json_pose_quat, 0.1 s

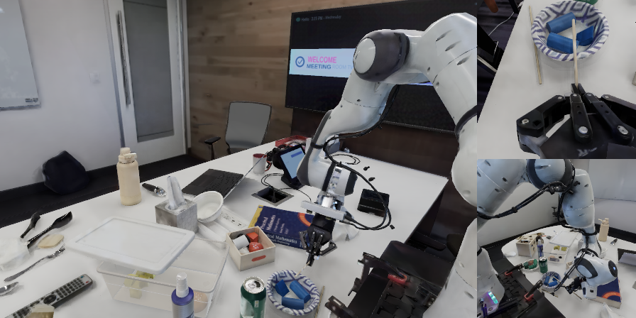R 374 -152 43, -9 64 -77, 100 9 -4, 4. Camera 89 543 646, 62 -71 -34, -75 -67 3
{"arm": {"position": [0.374, -0.152, 0.043], "rotation": [0.264, -0.639, -0.689, -0.217], "gripper": 0.004}}

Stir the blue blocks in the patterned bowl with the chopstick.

{"arm": {"position": [0.366, -0.138, 0.029], "rotation": [0.295, -0.632, -0.683, -0.217], "gripper": 0.003}}
